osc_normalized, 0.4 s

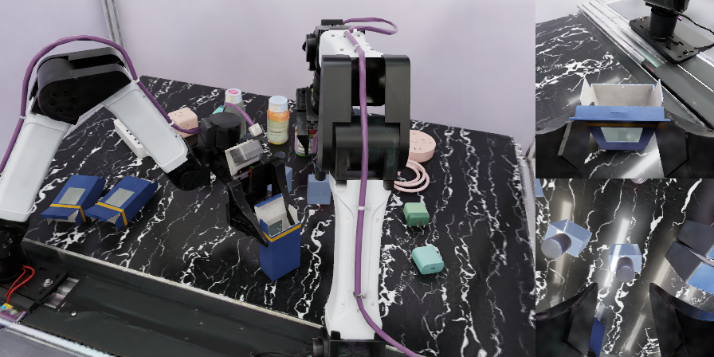R 416 -130 140, 39 16 -91, 39 -92 0, 55. L 210 -122 98, -49 -87 -3, -87 49 -1, 62. Camera -305 -324 651, 72 31 -63, 40 -92 0

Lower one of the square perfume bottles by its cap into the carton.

[0.000, 0.000, 0.000, 0.000, 0.000, 0.000, -0.28, 0.003, 0.001, 0.000, -0.005, -0.001, -0.003, -0.32]
